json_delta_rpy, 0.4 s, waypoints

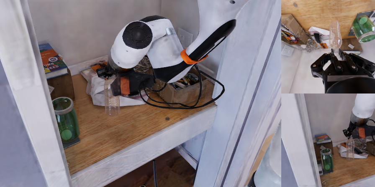R 589 133 264, 66 -15 -73, 19 98 -2, 28. Camera -81 509 756, 64 -48 -60, -60 -80 0

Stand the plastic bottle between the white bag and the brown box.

{"arm": {"position": {"x": 167.6, "y": 1.1, "z": 6.6}, "rotation": {"roll": 1.1, "pitch": 0.6, "yaw": 12.9}, "grip": 0.00}}
